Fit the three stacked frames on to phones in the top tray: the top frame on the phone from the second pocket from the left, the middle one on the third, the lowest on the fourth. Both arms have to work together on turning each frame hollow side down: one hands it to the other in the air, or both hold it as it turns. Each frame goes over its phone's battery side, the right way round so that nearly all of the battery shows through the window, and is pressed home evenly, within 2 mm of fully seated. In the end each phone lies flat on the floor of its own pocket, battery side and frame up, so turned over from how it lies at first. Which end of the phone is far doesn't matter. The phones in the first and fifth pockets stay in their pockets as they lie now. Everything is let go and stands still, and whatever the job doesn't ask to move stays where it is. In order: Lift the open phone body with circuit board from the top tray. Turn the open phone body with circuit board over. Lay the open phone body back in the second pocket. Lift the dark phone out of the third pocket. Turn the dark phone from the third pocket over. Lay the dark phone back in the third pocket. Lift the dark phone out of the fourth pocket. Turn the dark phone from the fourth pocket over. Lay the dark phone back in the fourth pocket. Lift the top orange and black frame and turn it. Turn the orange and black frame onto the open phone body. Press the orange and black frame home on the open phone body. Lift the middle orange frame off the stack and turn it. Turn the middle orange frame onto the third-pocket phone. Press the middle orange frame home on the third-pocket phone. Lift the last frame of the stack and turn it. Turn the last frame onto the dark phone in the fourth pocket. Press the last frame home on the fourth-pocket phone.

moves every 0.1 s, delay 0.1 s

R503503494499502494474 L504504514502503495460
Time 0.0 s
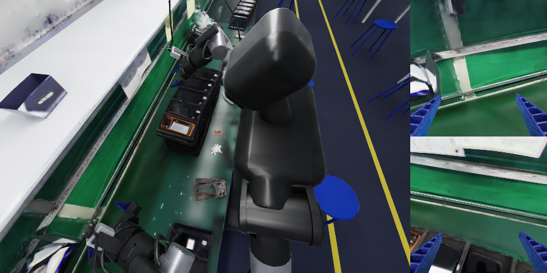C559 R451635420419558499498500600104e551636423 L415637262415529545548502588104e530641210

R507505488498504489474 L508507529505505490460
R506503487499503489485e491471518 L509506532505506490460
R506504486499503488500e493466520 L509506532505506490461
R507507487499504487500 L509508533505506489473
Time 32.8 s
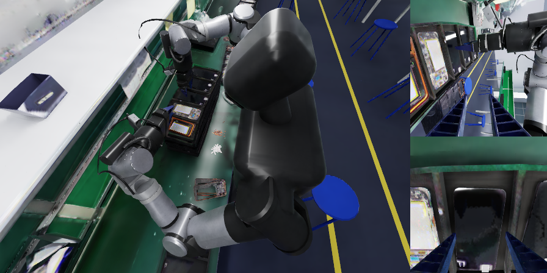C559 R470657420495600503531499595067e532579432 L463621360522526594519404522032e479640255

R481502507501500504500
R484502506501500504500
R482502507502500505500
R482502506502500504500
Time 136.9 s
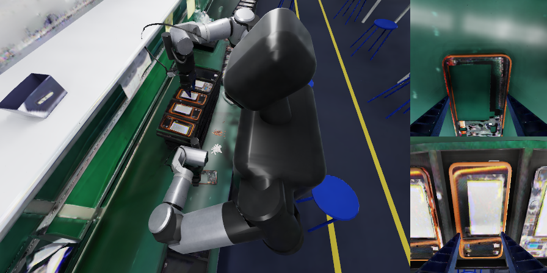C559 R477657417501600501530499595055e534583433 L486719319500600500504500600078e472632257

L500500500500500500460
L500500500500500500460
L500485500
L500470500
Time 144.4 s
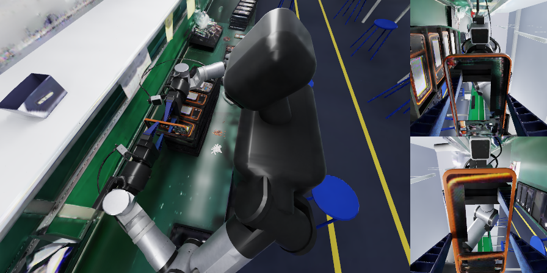C559 R458627339478499403499600499078e532622427 L452627341522500598500400500078e483635231

R501500499500499500460
hold
hold
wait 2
L500500500500500500526
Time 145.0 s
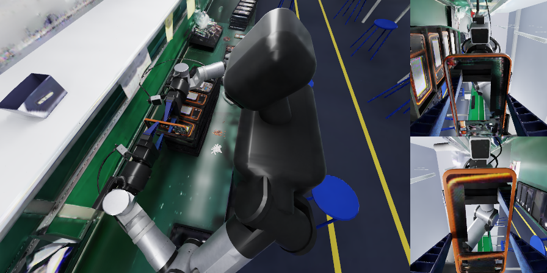C559 R457627339478499402499600499078e532622427 L452627341522500598500400500078e483635231

L500500500500500500526
L500500500500500500522
L500500500501500500505
hold
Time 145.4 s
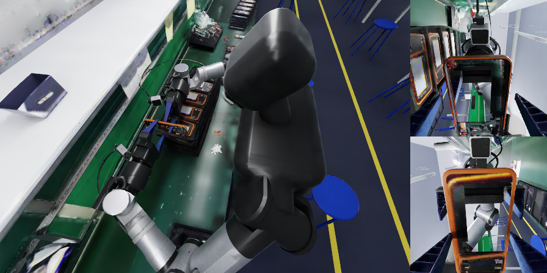C559 R458627338478498402499600498078e532622427 L452627341522500598500400500102e483635231

hold
hold
R503503515506501498490 L497500486
R507506529511501496490 L494500473
R509507534513501497490 L490501468
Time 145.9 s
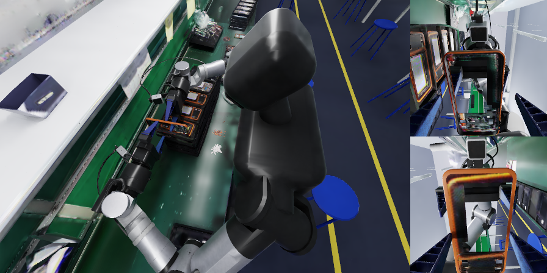C559 R459628343478504403502600504078e533619428 L452627338523499597500400499103e484635230

R509506533512501497490 L492501474
R508505534513501497490 L494501478
R508506534513501497490 L495500480
R507505534512501497490 L496500488
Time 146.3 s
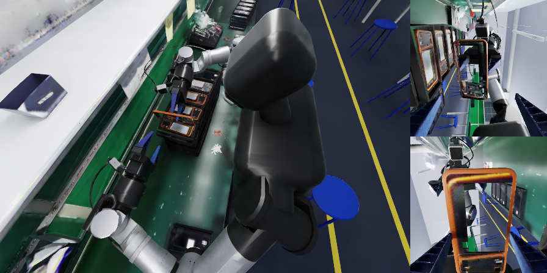C559 R463632357478523405507597522078e539608434 L450627327523500597500400500103e485633226

R508506535512501496490 L498500496
R508506535513501497490
R508507534513501497490
R508507534513501496490e506488502
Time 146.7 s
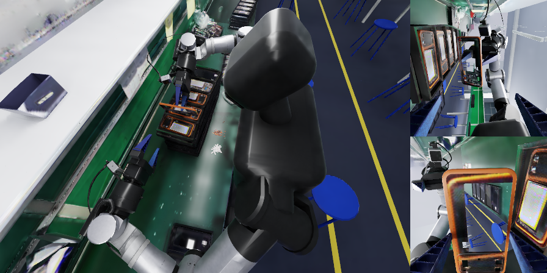C559 R467634371478541411511591540078e542599436 L449627325522500597500400500103e486633225

R508507535513501496490e505490501
R507504535512502497490
R507505535512502497490
R508505534512501497490
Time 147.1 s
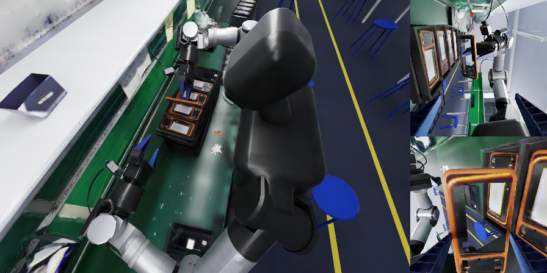C559 R470638385480558421517581555078e544594437 L449627325522500597500400500103e486633225

R508507534513501496490
R508506535513501496490
R508505534512501497490
R508506535512502497490
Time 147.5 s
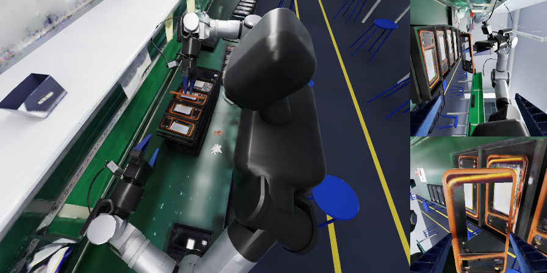C559 R474640400483573433522569569078e545589437 L449627325522500597500400500103e486633225

R508506535513501496490
R508506534513501496490
R508505534512501497490
R509506535512501497490
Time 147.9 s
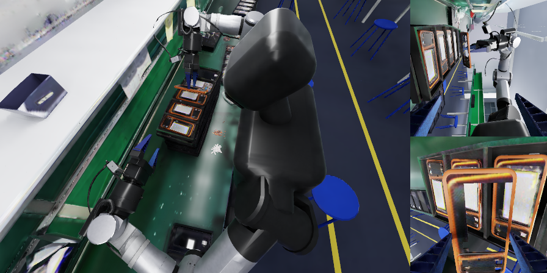C559 R478643414486584448526553580078e545586437 L449627325522500597500400500103e486633225

R508506534512501497490
R509506534513501496490
R509506535513501496490
R508505533512501497490
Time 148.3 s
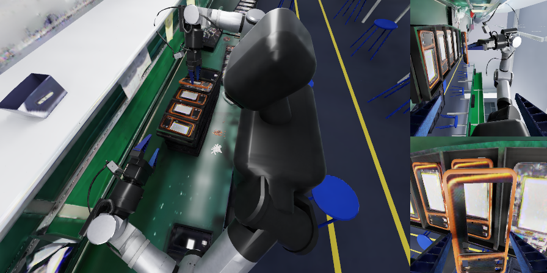C559 R482646429491593465529536589078e545584436 L449627325522500597500400500103e486633225

R505503519507501498490
R504506515508501498490
R504510517510501497490
R504510515510500497490
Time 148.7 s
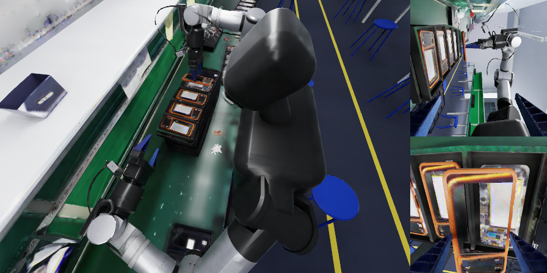C559 R485649438494597478532522592078e545584436 L449627325522500597500400500103e486633225

R502507509507500498490
R500507504506500498490
R499509501506500498490
R499509499506499499490e499496499
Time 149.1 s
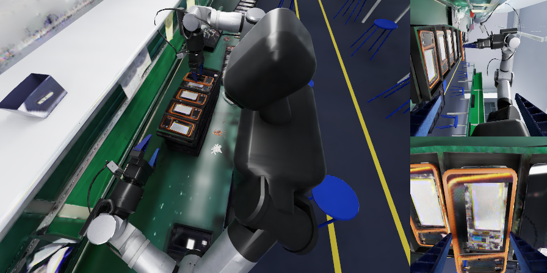C559 R486653442498599489533511594078e545583436 L449627325522500597500400500103e486633225

R499507499505499499490e499495499
R500505501504500498490
R499506500504500499490
R500506499504500499490
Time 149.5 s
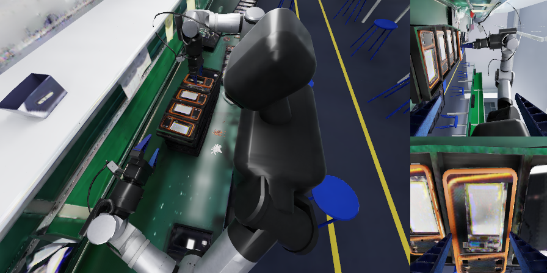C559 R485655443500600496533504594078e544583436 L449627325522500597500400500103e486633225

R500506500504500499490
R500504500
R499502499
hold
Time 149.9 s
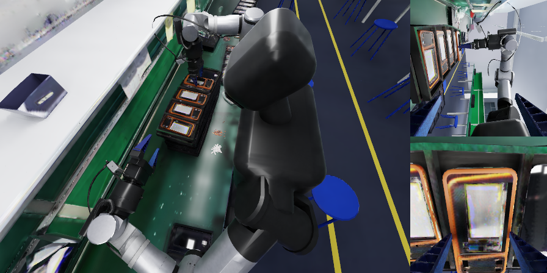C559 R486657443501600500533499595078e544583436 L449627325522500597500400500103e486633225

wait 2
R498506500
R498511501500500499490
R500511501
R501509500
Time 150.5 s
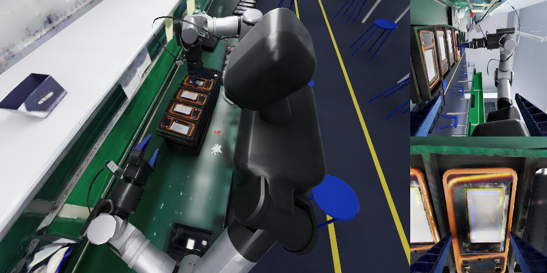C559 R485660443502600501533499595078e543584436 L449627325522500597500400500103e486633225

R501505500500500500514
R501502500
hold
R500500500499500500492
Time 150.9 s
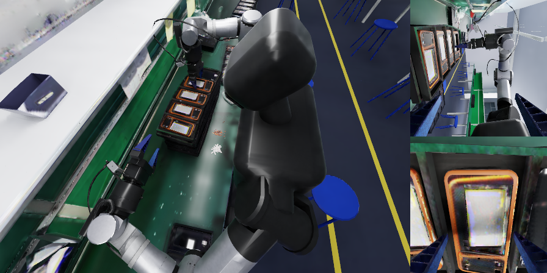C559 R485661443502600501533499595089e543585436 L449627325522500597500400500103e486633225

R500500500499500500491
R500501500500500500494
hold
hold
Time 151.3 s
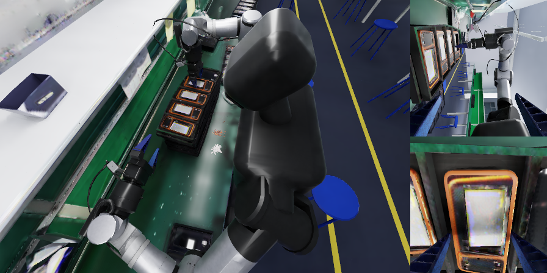C559 R485661443502600500532499595082e544585436 L449627325522500597500400500103e486633225

hold
R513495495
R527491490
R531489490
R518494494500499500473
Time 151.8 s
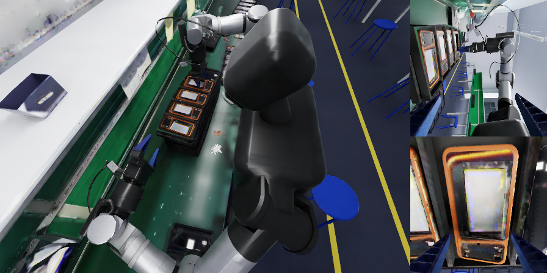C559 R492659440502600500533499594081e549581436 L449627325522500597500400500103e486633225

R505498499500499500473
R500500500500500501485
hold
hold
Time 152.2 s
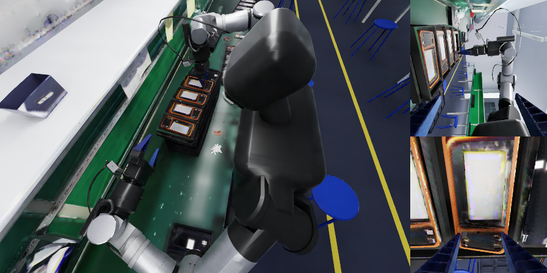C559 R495658439501600500532500595055e553578436 L449627325522500597500400500103e486633225

hold
hold
R500504500
R500509500
R501511500
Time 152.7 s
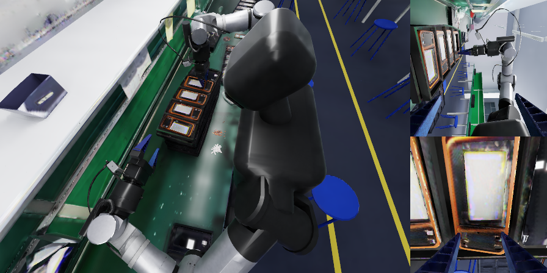C559 R494659439501600500533500595055e553578436 L449627325522500597500400500103e486633225

R502510500
R501508500
R501507500
R501507500
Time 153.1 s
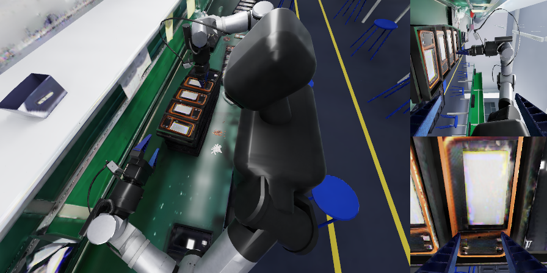C559 R494661440501600500533500595055e553578436 L449627325522500597500400500103e486633225

R501508500
R501508500
R502506499
R497493501
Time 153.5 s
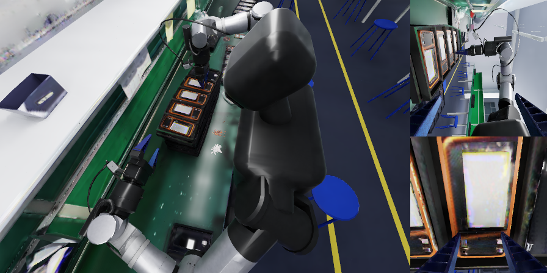C559 R494663440500600500533500595055e552579436 L449627325522500597500400500103e486633225

R491482503
R486483504500499500500
R485491504
R489497503
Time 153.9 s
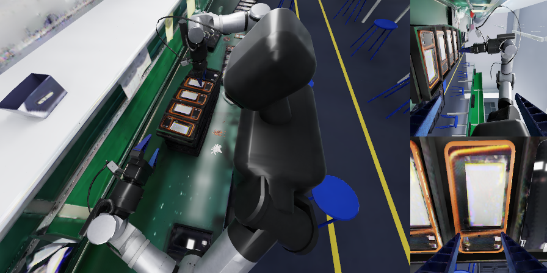C559 R491658441502600500532499595055e549580436 L449627325522500597500400500103e486633225

R491497503
R493497502
R493497502
R493497502
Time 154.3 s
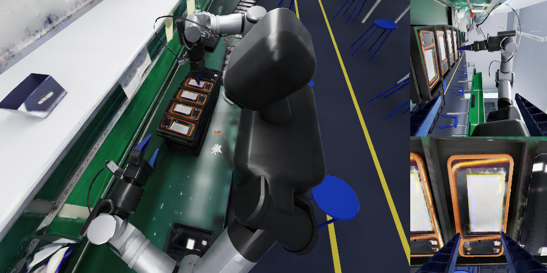C559 R488657442502600500532500595055e546582436 L449627325522500597500400500103e486633225

R493498502
R494498502
R496498501
R498499501
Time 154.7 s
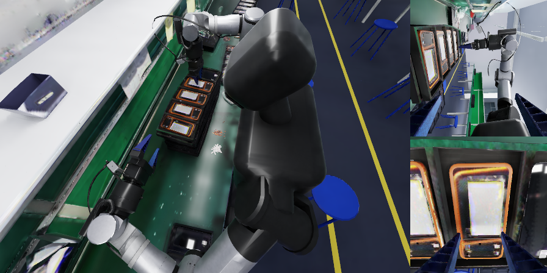C559 R486657442502600500532500595055e544583436 L449627325522500597500400500103e486633225

hold
hold
R493484483500499500540
R487469466500498500540
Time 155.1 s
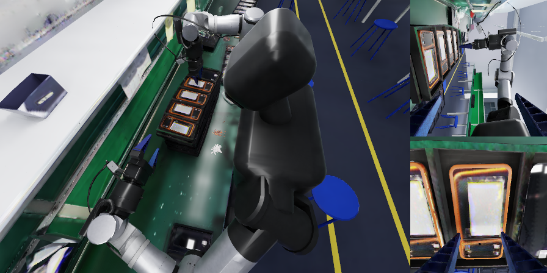C559 R486656441502600500533499595062e543583436 L449627325522500597500400500103e486633225

R481461458500497502534
R483462459501498501515
R484462458500499501506
R483462458
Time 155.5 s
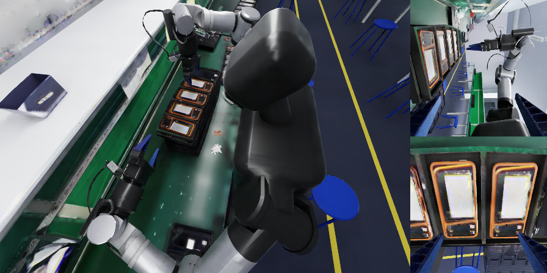C559 R480641425502600500531499595102e536581434 L449627325522500597500400500103e486633225

R489477476e486487492
R497493494
R501501502
hold
